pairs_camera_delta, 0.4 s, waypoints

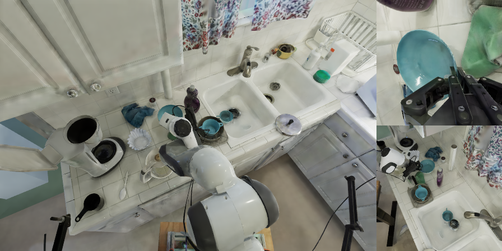R -81 0 1061, -18 -4 98, 27 96 8, 3. Camera 1205, -1 -51 -86

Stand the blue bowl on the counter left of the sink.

position x=-35 y=-1 z=+36 rotation rx=-3.0 ry=-0.7 rz=-3.8 grip=-3
